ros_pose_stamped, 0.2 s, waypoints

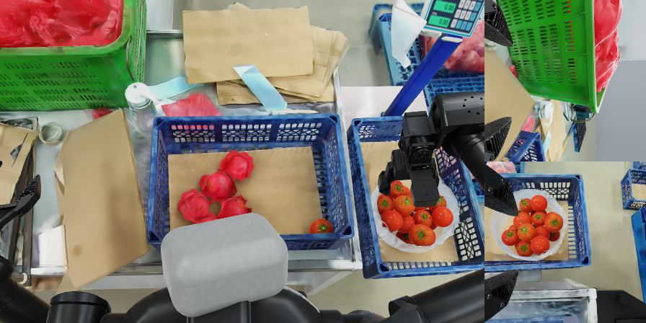R 338 -444 393, -17 -22 -96, 0 98 -22, 75. L 377 455 509, 90 -34 -26, -35 -94 1, 92. Camera 12 -26 1397, 38 -1 -92, -2 -100 1
right_pose: {position: {x: 0.3380, y: -0.4436, z: 0.3927}, orientation: {x: -0.012, y: -0.990, z: 0.110, w: 0.087}}
right_gripper: {position: 0.0753}
left_pose: {position: {x: 0.3765, y: 0.4547, z: 0.5093}, orientation: {x: 0.780, y: -0.139, z: 0.599, w: 0.114}}
left_gripper: {position: 0.0924}

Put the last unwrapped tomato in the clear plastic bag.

right_pose: {position: {x: 0.3329, y: -0.4096, z: 0.4127}, orientation: {x: 0.017, y: -0.986, z: 0.135, w: 0.095}}
right_gripper: {position: 0.0744}
